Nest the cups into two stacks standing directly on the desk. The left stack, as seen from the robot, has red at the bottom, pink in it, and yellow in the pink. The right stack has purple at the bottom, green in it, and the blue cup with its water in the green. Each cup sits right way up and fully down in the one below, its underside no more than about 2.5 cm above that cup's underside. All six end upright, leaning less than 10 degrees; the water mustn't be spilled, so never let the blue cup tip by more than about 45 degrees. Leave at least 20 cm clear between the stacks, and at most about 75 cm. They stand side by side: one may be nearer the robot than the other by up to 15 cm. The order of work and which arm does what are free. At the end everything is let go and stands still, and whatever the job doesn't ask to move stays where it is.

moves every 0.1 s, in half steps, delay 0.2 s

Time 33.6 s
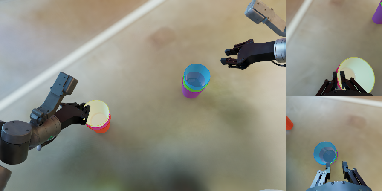C568 R556676352434570527548512587026e627638260 L460699324542570557586490450023e405639212

L493450495
L487434492
L476432477
L466436463
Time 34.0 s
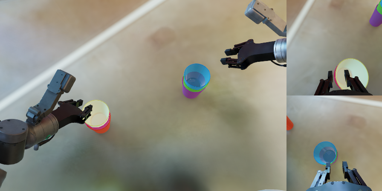C568 R556676352434570527548512587026e627638260 L459690322542570557586489450027e403636210

L460440454500500500500
L460442454
L472468473
L490492490
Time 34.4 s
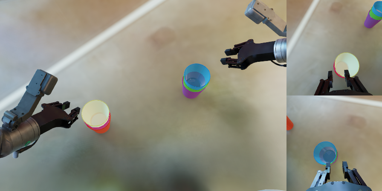C568 R556676352434570527548512587026e627638260 L453677314543570557586488450027e398626203

hold
hold
hold
hold
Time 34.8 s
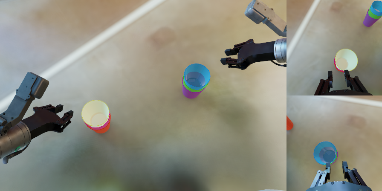C568 R556676352434570527548512587026e627638260 L451677312543570557586489450027e396621201

hold
hold
hold
hold
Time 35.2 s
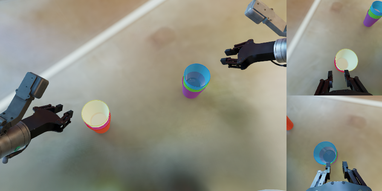C568 R556676352434570527548512587026e627638260 L451676312542570557586489450027e396621201

hold
hold
hold
hold
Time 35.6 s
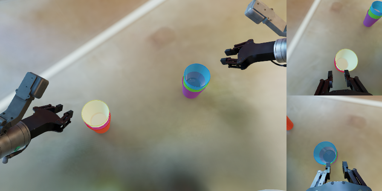C568 R556676352434570527548512587026e627638260 L451676312543570557586489450027e396621201

hold
hold
hold
hold
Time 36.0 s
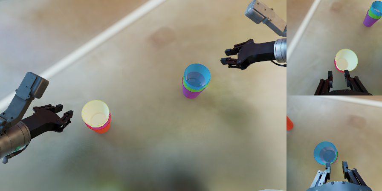C568 R556676352434570527548512587026e627638260 L451676312543570557586489450027e396621201

done
